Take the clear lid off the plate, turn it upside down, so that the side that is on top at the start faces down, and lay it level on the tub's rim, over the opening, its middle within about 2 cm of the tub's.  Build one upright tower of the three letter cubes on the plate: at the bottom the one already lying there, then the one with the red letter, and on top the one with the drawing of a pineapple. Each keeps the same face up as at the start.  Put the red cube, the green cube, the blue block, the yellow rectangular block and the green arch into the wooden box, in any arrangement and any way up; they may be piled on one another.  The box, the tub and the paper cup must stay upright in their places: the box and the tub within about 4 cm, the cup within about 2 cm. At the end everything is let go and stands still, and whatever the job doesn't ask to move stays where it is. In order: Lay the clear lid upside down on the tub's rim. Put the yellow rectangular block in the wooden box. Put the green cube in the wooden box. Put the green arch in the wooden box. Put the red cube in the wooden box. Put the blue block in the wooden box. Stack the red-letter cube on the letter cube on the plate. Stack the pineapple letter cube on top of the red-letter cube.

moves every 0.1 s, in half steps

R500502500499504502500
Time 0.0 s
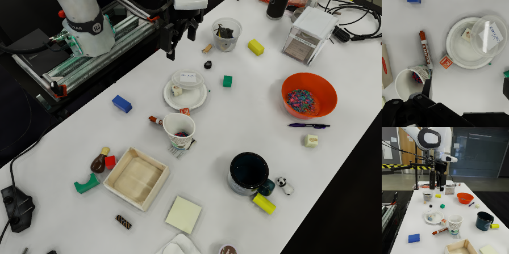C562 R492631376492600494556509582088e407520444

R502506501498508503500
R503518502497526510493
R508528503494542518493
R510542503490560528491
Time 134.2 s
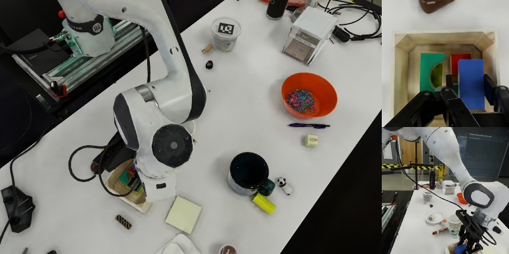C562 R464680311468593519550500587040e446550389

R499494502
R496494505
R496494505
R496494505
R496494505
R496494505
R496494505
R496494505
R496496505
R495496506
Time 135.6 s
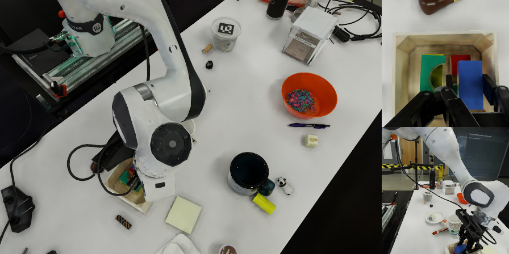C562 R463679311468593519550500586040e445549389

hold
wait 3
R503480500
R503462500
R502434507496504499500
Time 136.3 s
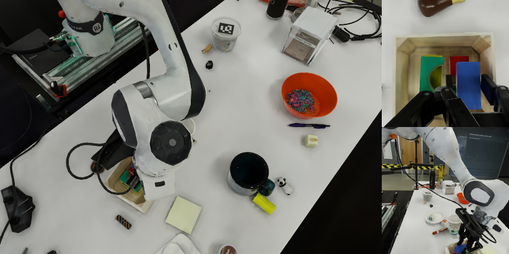C562 R463677311468593519550500586040e445548390

R502412514494508498500
R499412550482524491506
R497420582474540484506
R496432614463552479509
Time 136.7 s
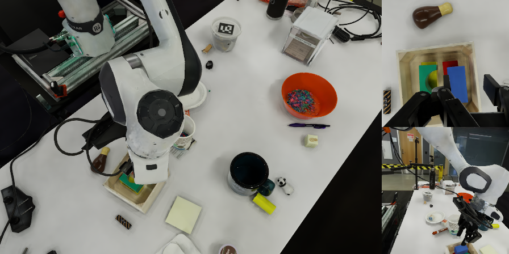C562 R464665316473595516560504580046e439538399

R495438634457560474505
R495440644452564470509
R491438649452564470505
R494442643451560471508
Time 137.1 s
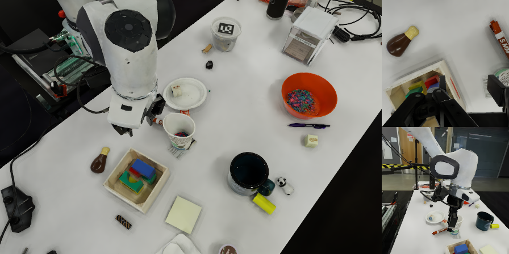C562 R464657335487599501583510555056e422525418

R500444635452558470500
R522464620456552472507
R540480604460548473500
R563510578465540477507
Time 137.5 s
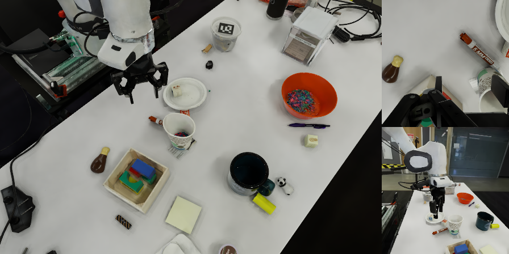C562 R467653354497599484595507529064e406520434

R579536555471534482500
R594558536476528486505
R605574525479524488500
R606582515485520490500
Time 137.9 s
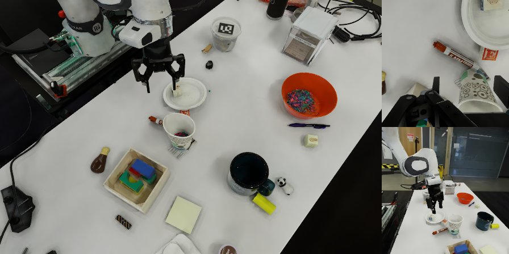C562 R479659364500596471599504514069e411520435

R607584511489518491500
R595580496493514489500
R584576485495510491500
R564578474499506492500
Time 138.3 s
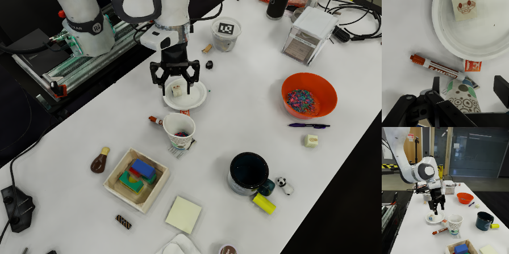C562 R488669366500594465600503507069e423523426

R550578469501504493500
R542576467502502494500
R535572466502500494500
R529560470502500494500
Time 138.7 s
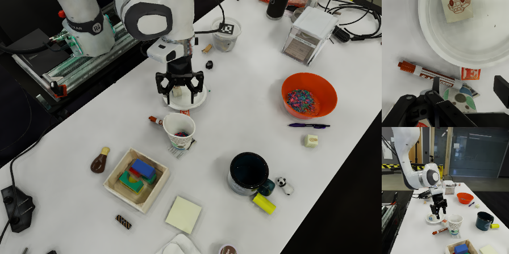C562 R490678363499594465600503505069e430526417

R528550474502500494500
R528536481502498494500
R527526486502498494500
R526518490502498494500
